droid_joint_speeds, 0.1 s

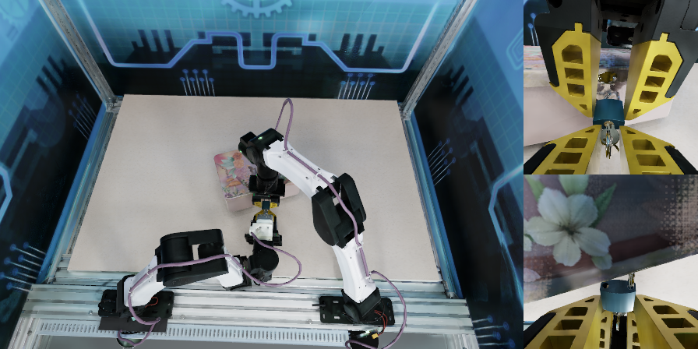R joints 39 124 107 -83 -9 41, 276 -47 92, -23 1 -97, -5 -100 0, 23. L joints -76 128 48 72 -73 -15, 254 -48 75, 100 -5 -6, -4 -99 12, 13. Camera -121 -44 965, 50 1 -87, 3 -100 0

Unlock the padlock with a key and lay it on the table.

[0.01, -0.02, -0.03, 0.01, 0.00, 0.01, 0.86, 0.00, 0.00, 0.00, 0.01, 0.00, 0.00, 0.87]
